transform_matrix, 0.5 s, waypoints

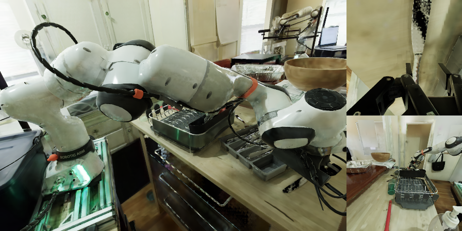R 738 -391 32, 43 16 -89, -7 99 14, 38. Camera 178 -643 496, 30 85 -43, 92 -38 -11
matrix: -0.902 -0.067 0.428 0.738 0.001 0.988 0.157 -0.391 -0.433 0.142 -0.890 0.032; gripper: 0.038

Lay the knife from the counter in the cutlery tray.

matrix: -0.894 -0.089 0.438 0.745 -0.018 0.986 0.163 -0.394 -0.447 0.138 -0.884 0.015
